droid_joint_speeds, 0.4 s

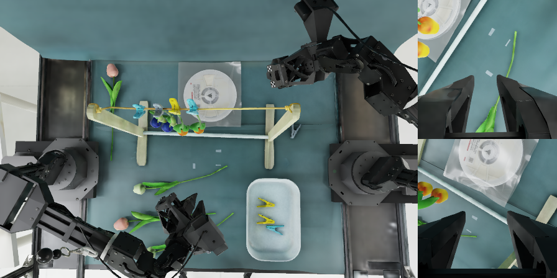R joints -42 -13 2 13 71 26, 224 -151 339, 17 49 -86, 37 -84 -40, 36. L joints -27 12 -7 41 85 -62, -73 33 253, 57 -30 -77, -75 -57 -33, 19. Camera 7 -20 975, 10 4 -99, 1 -100 -3

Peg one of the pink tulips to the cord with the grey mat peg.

[-0.01, -0.10, 0.66, -0.23, -0.06, 0.67, 0.41, 0.15, 0.19, -0.03, -0.72, -0.22, 0.66, 0.67]
